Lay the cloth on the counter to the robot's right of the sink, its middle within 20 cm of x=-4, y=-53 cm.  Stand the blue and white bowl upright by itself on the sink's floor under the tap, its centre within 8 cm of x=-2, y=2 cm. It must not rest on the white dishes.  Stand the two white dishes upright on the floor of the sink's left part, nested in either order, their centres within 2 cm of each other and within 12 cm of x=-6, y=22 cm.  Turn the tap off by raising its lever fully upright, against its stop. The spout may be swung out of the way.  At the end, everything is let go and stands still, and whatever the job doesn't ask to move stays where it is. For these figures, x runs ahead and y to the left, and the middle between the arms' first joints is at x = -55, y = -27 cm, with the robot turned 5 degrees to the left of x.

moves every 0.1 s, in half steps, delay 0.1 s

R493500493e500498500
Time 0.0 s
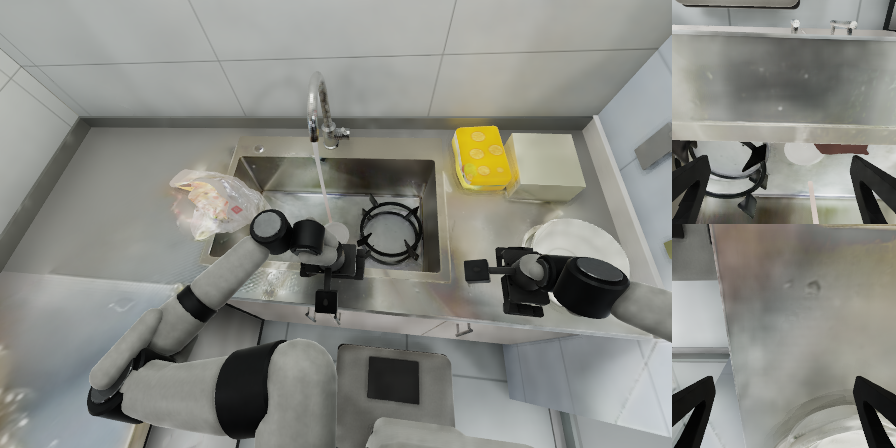C564 R576666286499600498511502599089e625576228 L485665298501600500400501509089e420606243

R477502474496498504500e496490500 L498504498
R454504447491496509500e492480501 L498504498
R437500422489494513500e490472499 L498502500
R432496405487494513500e486464497
R436496386485496512500e483460496
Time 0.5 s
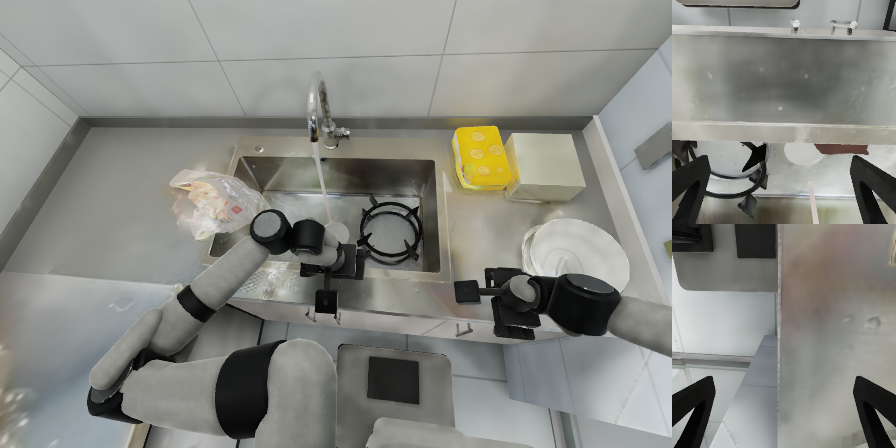C564 R566668269492599487509513599089e623572228 L485665298501600500400501509089e420606243

R447494377483500508500e481456494
R462490371482504504500e481456490
R479488376484506500500e481456488
R492486386485508496500e482458486
R502486407487508493500e485464488
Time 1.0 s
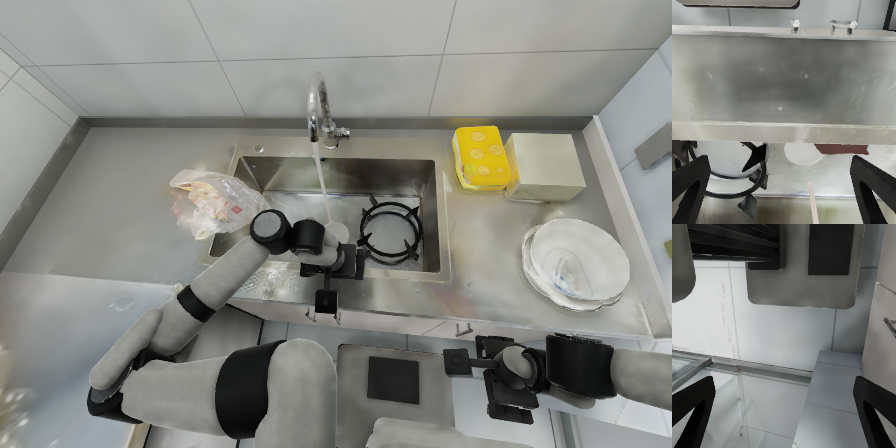C564 R558668233489595469512532594089e619563226 L485665298501600500400501509089e420606243

R505488433491506493500e487472489
R502492462496504496500e491482493
R499494488e495492494
hold
hold
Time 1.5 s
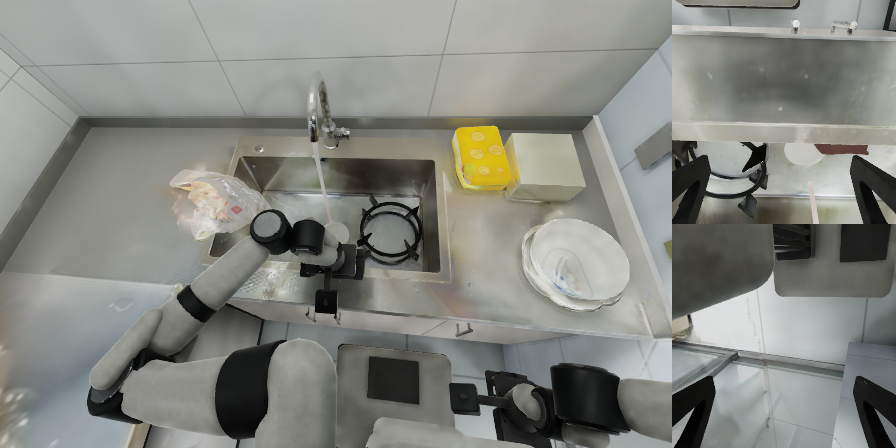C564 R559666223491593465516536592089e617559225 L485665298501600500400501509089e420606243

hold
hold
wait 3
L497502508502498500500e502504500
L492508535506490499500e506514503
L483518570514480497500e513530507
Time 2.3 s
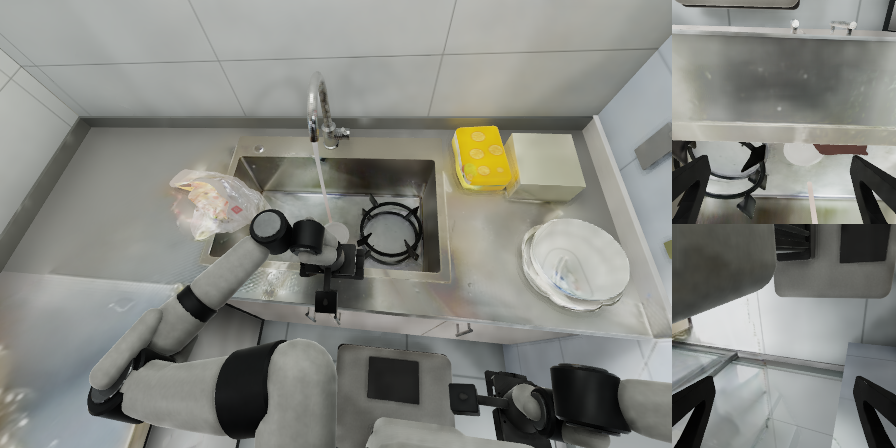C564 R558666223491593465516536592089e617559225 L483666300500600501400500507089e421609244

L475526601517470494500e521546510
L466532620521464492500e530556515
L457540629521460492500e538562520
L453550628519458492500e547566523
L452562618515456492500e555566526
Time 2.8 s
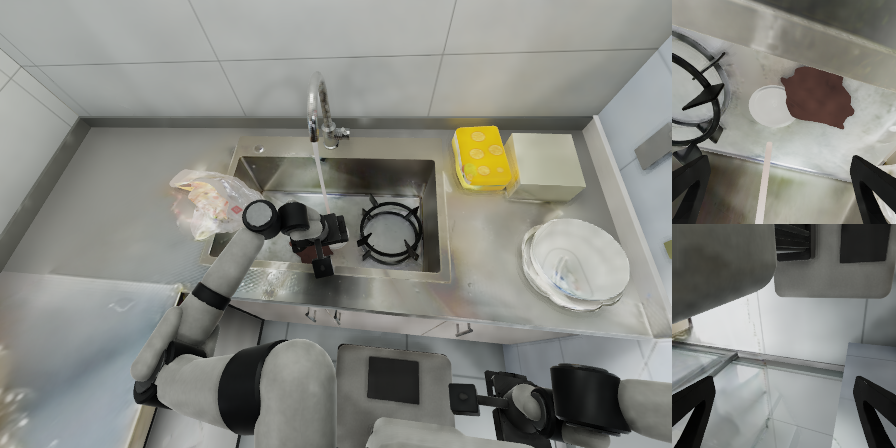C564 R558666223491593465516536592089e617559225 L471677329500599517403504475089e429621247

L456572599511458493500e561564528
L464582580508462495500e565558527
L478588561504466496500e567550529
L494588539499472494500e567542527
L507580525497478494500e563534524
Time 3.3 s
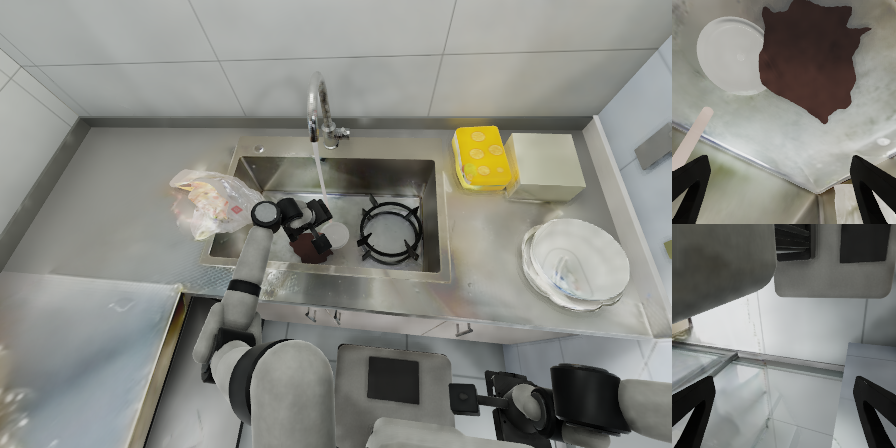C564 R558666223491593465516536592089e617559224 L461701346495598519417506445089e443634253

L514568515498484496500e554524520
L519548510498490496500e542516516
L515524508500494498500e525508511
L507502511e511502507
L503494512
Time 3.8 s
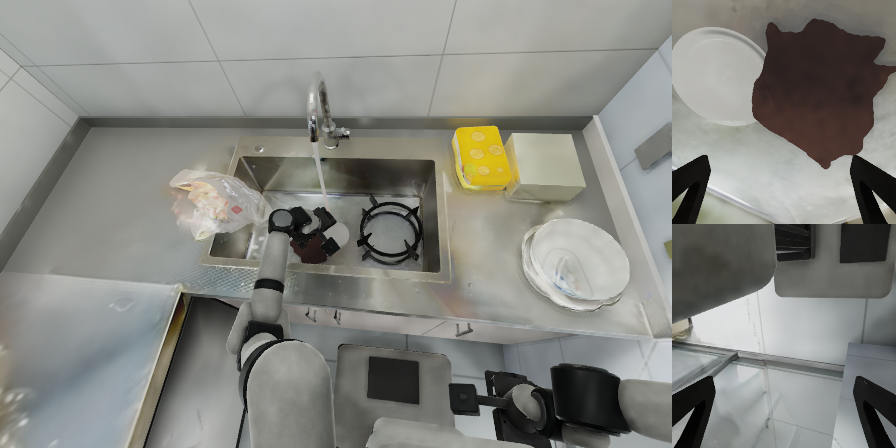C564 R558666223491593465516536592089e617559224 L463713346494599515422505438089e452639256

L501494510
L501494508
L501494508
L501494508
L501494506
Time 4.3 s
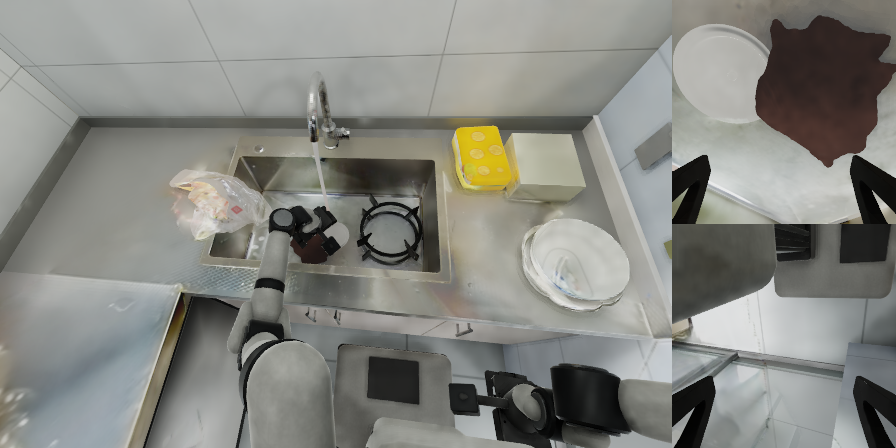C564 R558666223491593465516536592089e617559224 L463712347494599516421505438089e452639256

L500498504
L500500502
hold
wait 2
L505522491500504504500
L510546481499508510500
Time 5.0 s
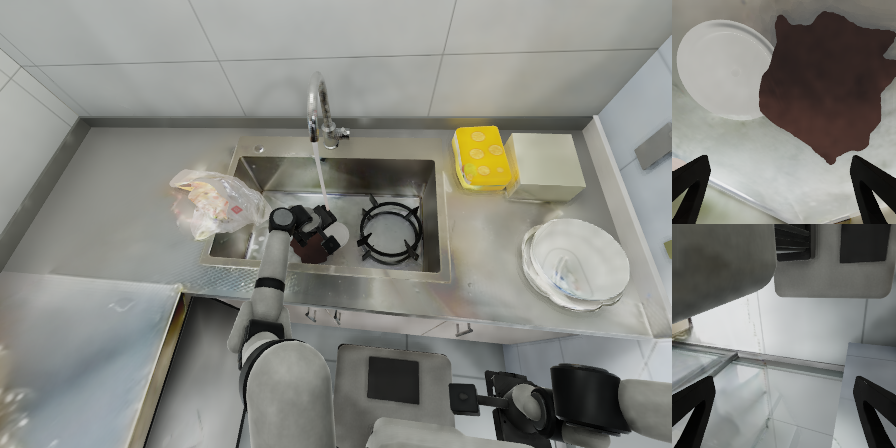C564 R558666223491593465516536592089e617559224 L462712348493598518421506439089e453639257

L519568472495510511491
L521576470495508511491
L512570481497504506495
L508560495
L504546500
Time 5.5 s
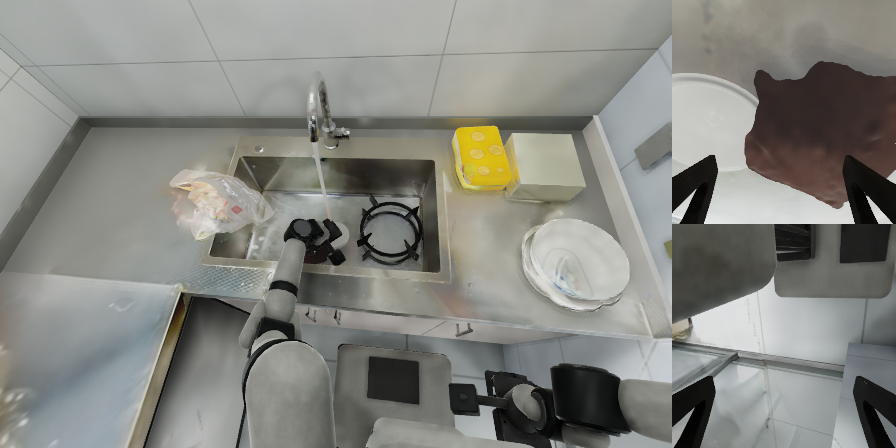C564 R558666223491593465516536592089e617559224 L465730343487598515418498442080e458640259

L507526507
L508522499
L507520491
L507516487498502498460
L506514485498502498460
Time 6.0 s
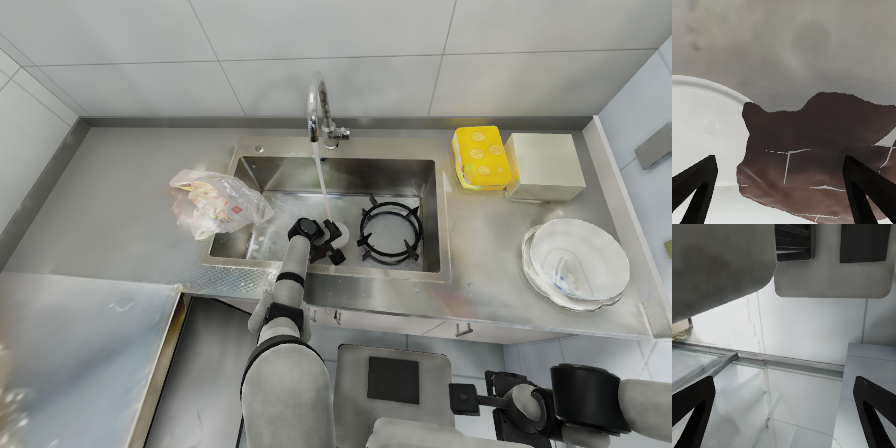C564 R558666223491593465516536592089e617559224 L464731346486597518418499443067e462637264

L508516483496500498460
L503522476494500501460
L499522474494500501469
L497522474494500501484
L498518478494500501492
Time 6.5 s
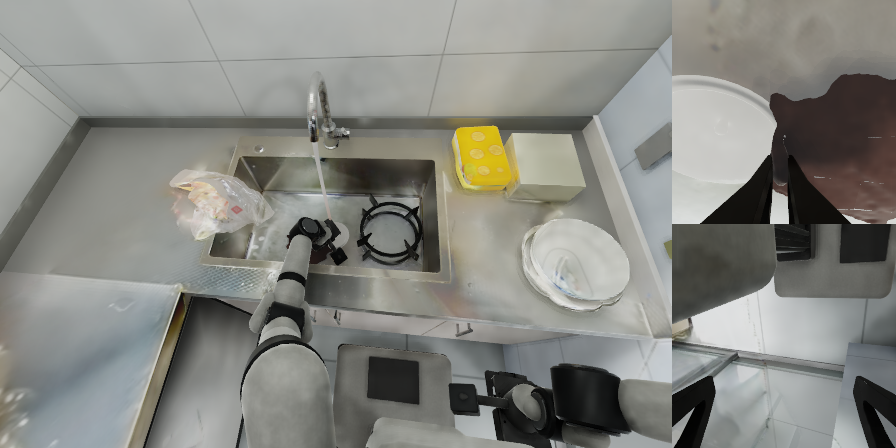C564 R558666223491593465516536592089e617559224 L466731347488597519418501443009e462637263

L496516480494500503492
L496514482496500502492
L500484482
L502454482
L503416488
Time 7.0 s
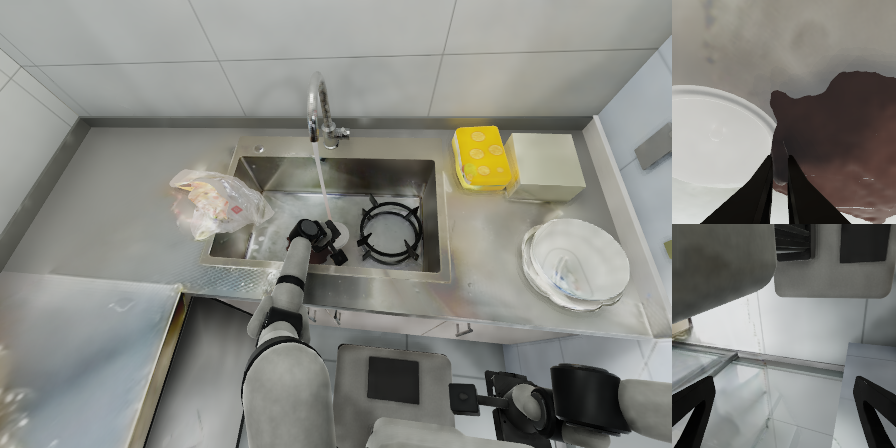C564 R558666223491593465516536592089e617559224 L467729343487598516418498443009e459639260

L504388498
L509372505504502500492
L514376499504504498492
L527384493506508495492
L535388490506510495492
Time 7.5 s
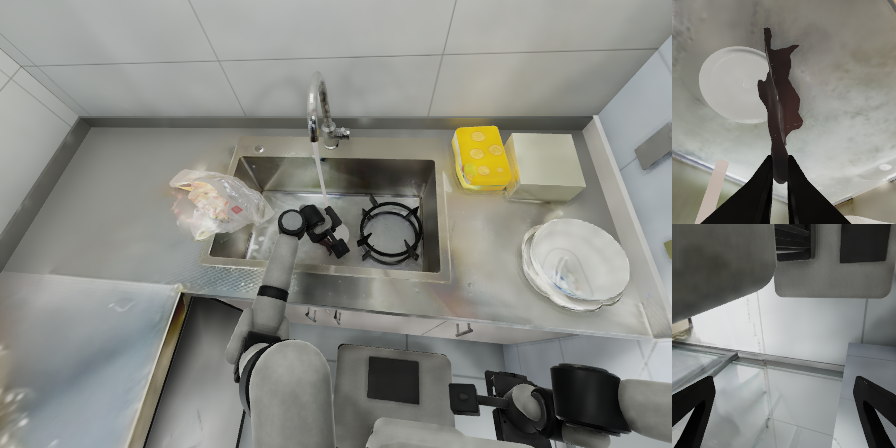C564 R558666223491593465516536592089e617559224 L471700342489598517417501444009e449640251

L551390491509514493492
L560390494513514493492e456466499
L565396491513516491492e450456505
L563396489513520491492
L566386497517518490492
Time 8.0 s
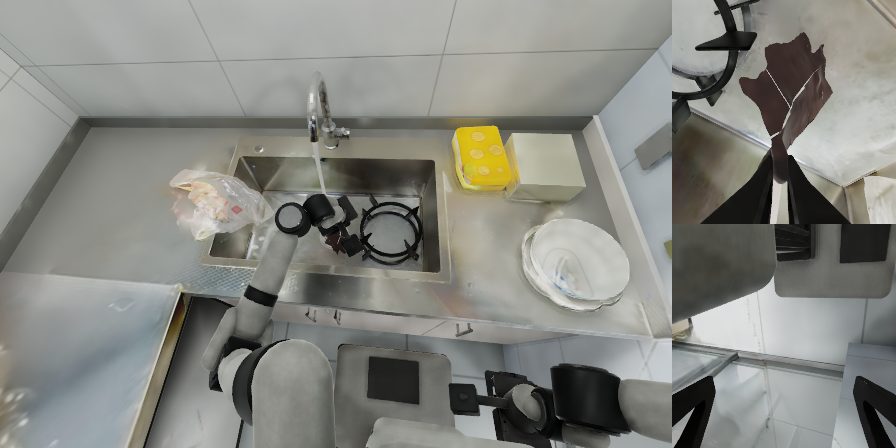C564 R558666223491593465516536592089e617559224 L487676337501597524411512456009e442635250

L572388494517518490492e474456521
L574392492515518488492e471444527
L572388494515518488492
L572386494517518488492
L577390490515520488492e490448535
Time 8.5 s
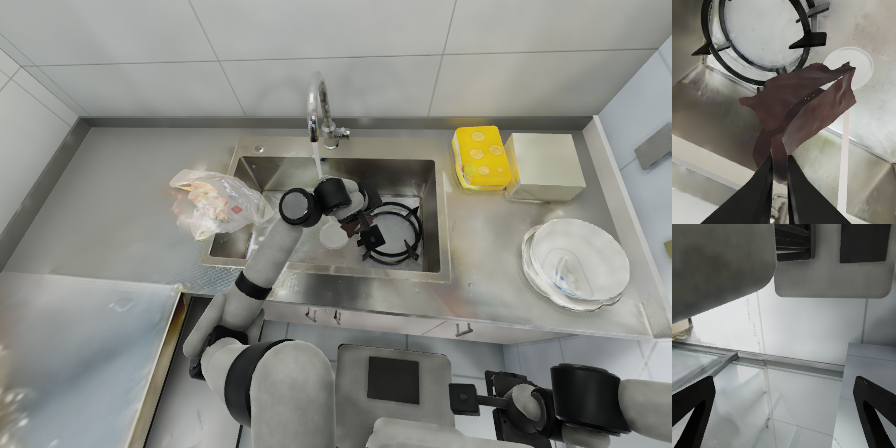C564 R558666223491593465516536592089e617559224 L504651335514593534407524471009e438627255

L581390487515520486492e490438539
L573384490517518488492
L566398493515516490492
L563418487513516491492e501446532
L535448492509508493492e492454517
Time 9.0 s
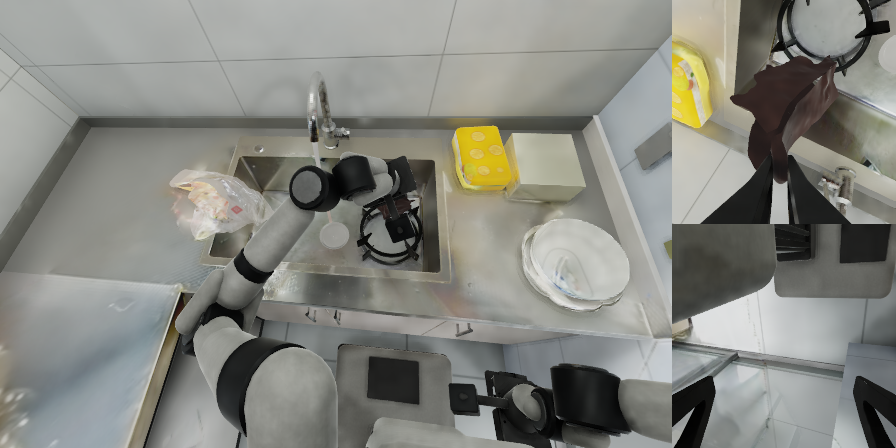C564 R558666223491593465516536592089e617559224 L522630332529588538407536487009e438618262

L510468499506502499492
L500488502
L502494498
L502490500
L504490498
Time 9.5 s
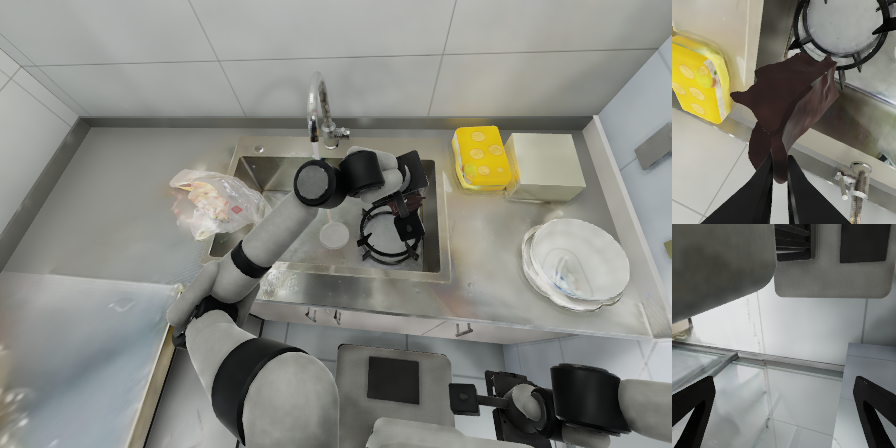C564 R558666223491593465516536592089e617559224 L523627331529587540408536489009e438614264

L502492500
L500496500
hold
hold
hold
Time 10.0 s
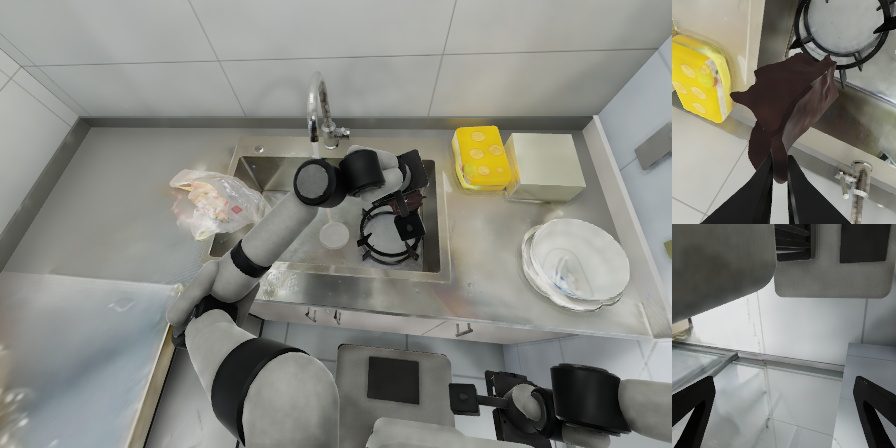C564 R558666223491593465516536592089e617559224 L523626332529587540408536489009e438613264

hold
hold
hold
hold
hold
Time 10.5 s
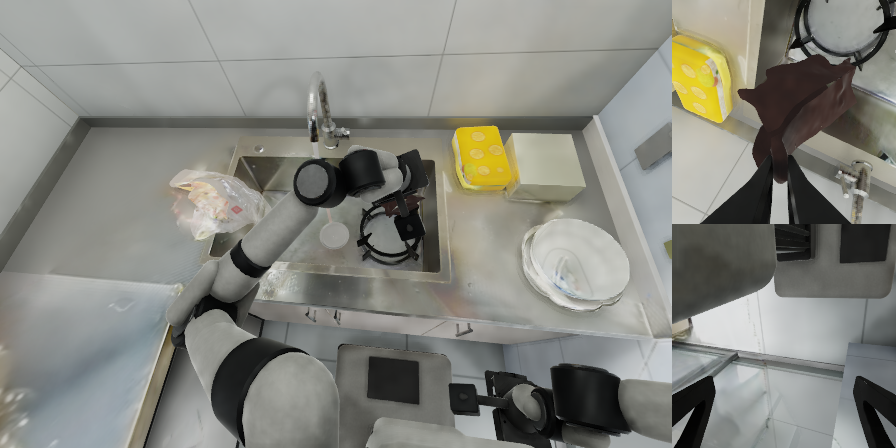C564 R558666223491593465516536592089e617559224 L523626331529587540407536489009e438613264

hold
hold
L504504504500502498492e504504502
L516514516500502496492e515512506
L533532531501504492492e530524513
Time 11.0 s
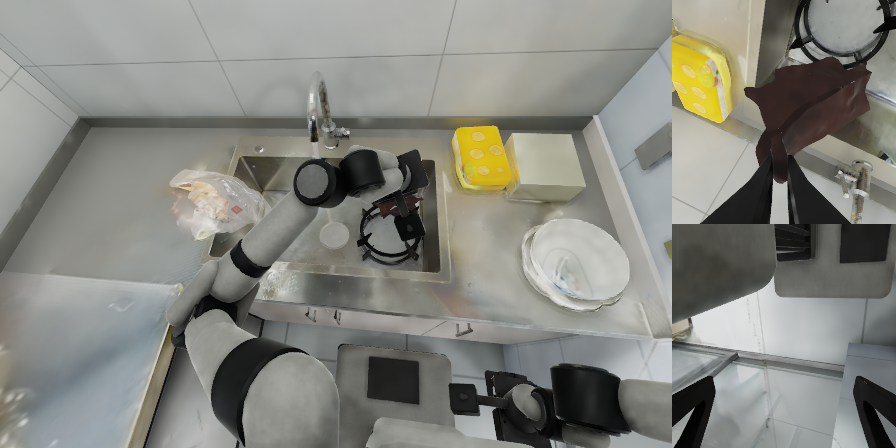C564 R558666223491593465516536592089e617559224 L524627332530587540408537490009e440615265

L554552538499508490492e546536519
L574568536497512488492e563542524
L595584528497518488492e577544526
L614592512497524492492e587542525
L630600490493528495492e597536524
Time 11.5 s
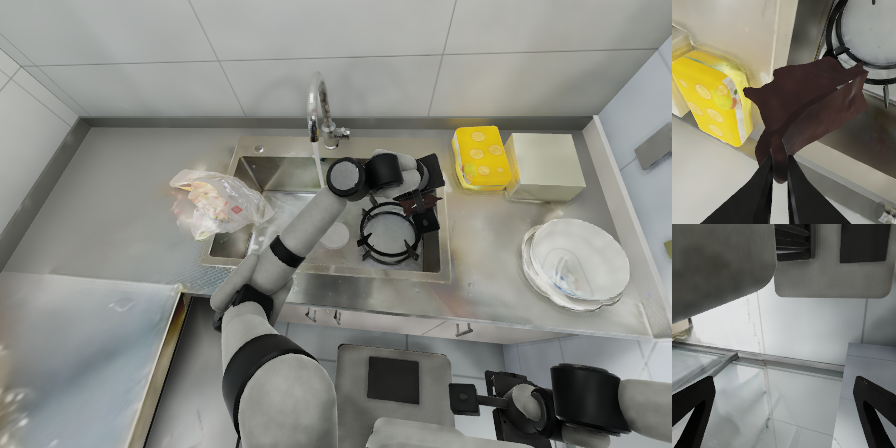C564 R558666223491593465516536592089e617559224 L542646340540585534410543500009e454622270

L642600469494532497492e603530521
L644596451496538498492e604522517
L636596431494540505492e602514513
L620584421495538507492e595508508
L608562418496538504492e585502503
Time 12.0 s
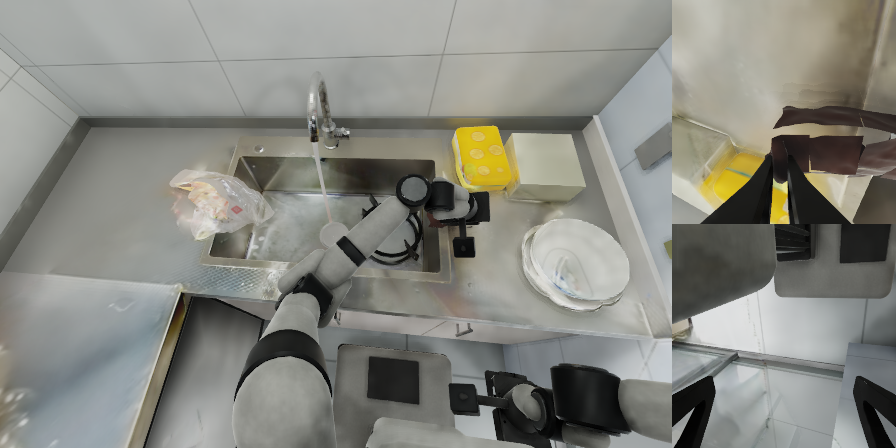C564 R558666223491593465516536592089e617559224 L574671328545588517412541525009e477627274

L587546426496532502492e572498500
L560536441496524504492e554496500
L534522462498516504492e534498498
L516512480498508502492e516500498
L505508493
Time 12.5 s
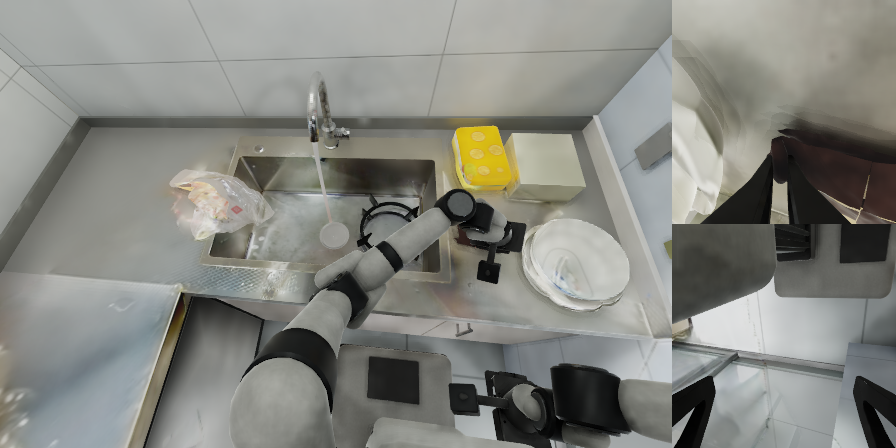C564 R558666223491593465516536592089e617559224 L588677316545589507417539541009e490627275

L500510496
L498508496
L498508496
L498508496
L498508498
L498506498
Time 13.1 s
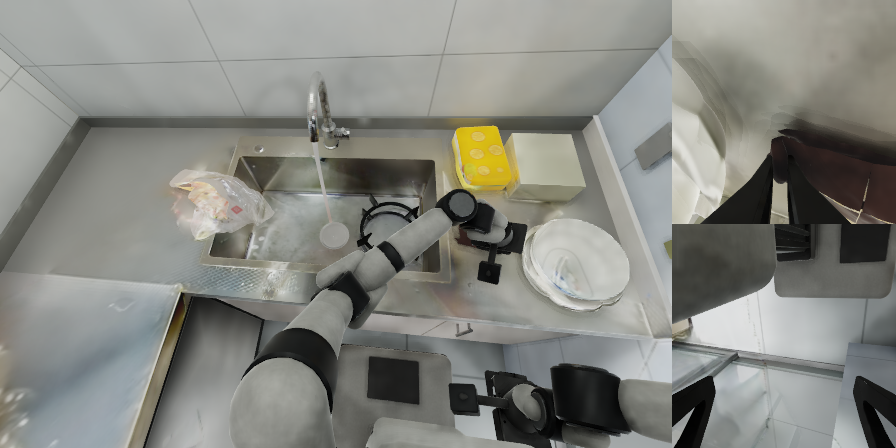C564 R558666223491593465516536592089e617559224 L588678316546589507418539541009e490627275

hold
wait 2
L500500500500500500519
L500500500500500500519
L500500500500500500516
L496504500
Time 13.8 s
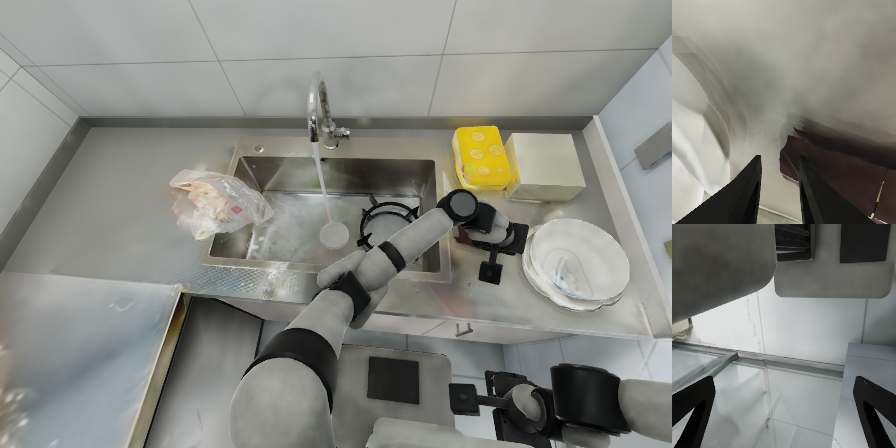C564 R558666223491593465516536592089e617559224 L589678315546589507418540541026e490627275

L496504500
L496504500
L498502500
L500474498500496500500
L499448494498494500500
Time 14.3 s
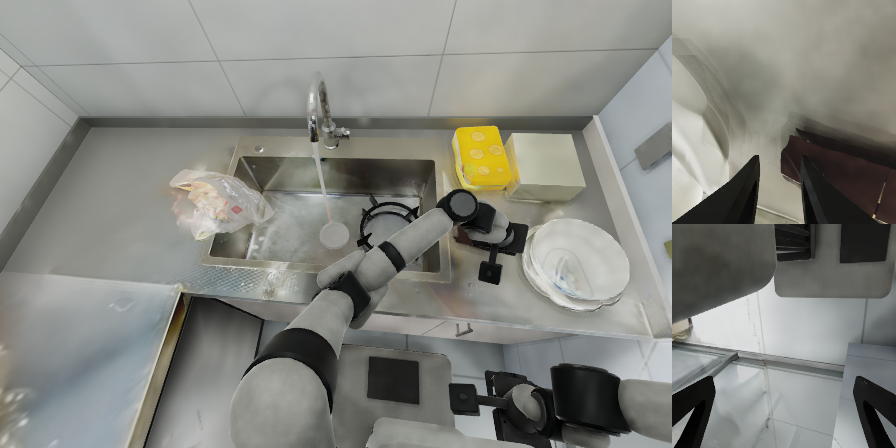C564 R558666223491593465516536592089e617559224 L588677315544589507417538540026e490627274

L512434479492482499500
L524432465485470496500
L527438453481466494500
L523448447481466496500
L521446452482464498500
